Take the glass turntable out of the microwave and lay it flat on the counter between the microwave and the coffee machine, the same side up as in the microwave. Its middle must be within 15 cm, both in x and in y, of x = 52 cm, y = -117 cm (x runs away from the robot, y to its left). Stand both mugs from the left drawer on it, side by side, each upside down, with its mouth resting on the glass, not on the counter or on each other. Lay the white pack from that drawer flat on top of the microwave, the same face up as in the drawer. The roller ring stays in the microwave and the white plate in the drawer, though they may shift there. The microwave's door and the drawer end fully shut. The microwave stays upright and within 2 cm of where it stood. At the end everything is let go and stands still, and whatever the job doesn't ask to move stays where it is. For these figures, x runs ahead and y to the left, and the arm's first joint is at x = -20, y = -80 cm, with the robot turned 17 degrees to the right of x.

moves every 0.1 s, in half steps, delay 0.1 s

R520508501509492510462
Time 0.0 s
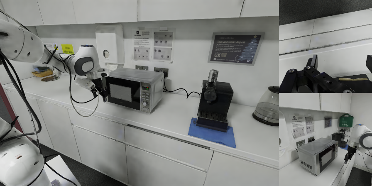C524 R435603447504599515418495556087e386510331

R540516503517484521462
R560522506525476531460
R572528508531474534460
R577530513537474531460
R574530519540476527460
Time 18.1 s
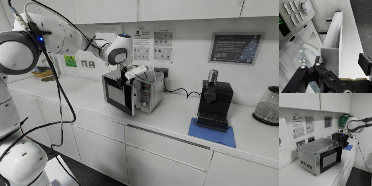C524 R475588460496595531423517438065e403512347

R405502427509536518500
R401502428509534518500
R398502432509534520500
R396502434509534520500
R392502441507534521500
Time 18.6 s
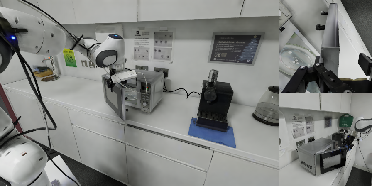C524 R460587451489593535412507454065e396510333

R392502445507532521500
R391502451507532521500
R414504459506526515500
R414504459505526517500
R411504461505526519500
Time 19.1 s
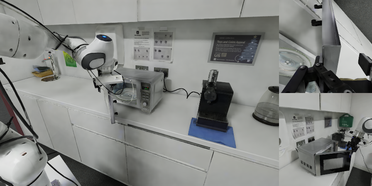C524 R443585445483591539405496468065e388510321

R401506461505528521500
R421506466503522517500
R414506471499524518500
R409506476497526520500
R402506481494528523500
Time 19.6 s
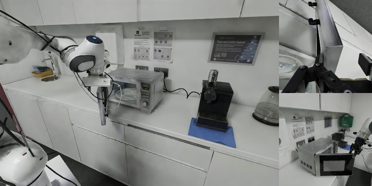C524 R429584442477588542403484480065e383512313

R393506484490528525500
R391504486489528527500
R395504486487528526500
R396504488487528526500
R398506491487530526500
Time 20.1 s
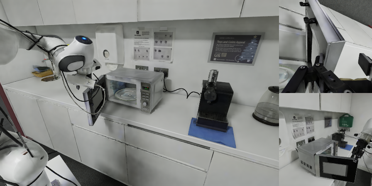C524 R410582443469586541405468496065e380514309

R414508492490526523500
R419508496490528521500
R422510503491530519500
R445510499494524513500
R449512503494524511500
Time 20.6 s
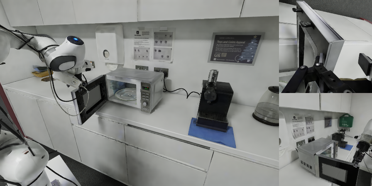C524 R395581446463584540411456511065e378515307

R457512505496524510500
R458512507496524510500
R471514501497520506500
R476514500497518506500
R480514501497518504500
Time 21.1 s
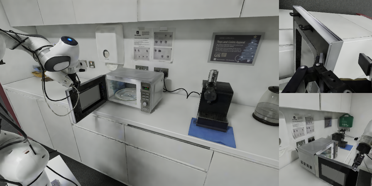C524 R387580448462583541415451519065e377515307

R482514501499516504500
R484514501499516504500
R484514499499514504500
R486516500497514504500
R486516500497514504500
